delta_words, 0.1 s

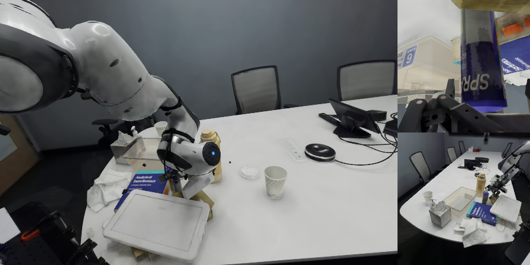R -177 517 651, -52 63 58, -75 -1 -66, 87. Camera 628, -5 46 89, 99 11 0

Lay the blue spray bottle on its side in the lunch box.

R right 4 down 9 away 8 tipaway 1 open 1
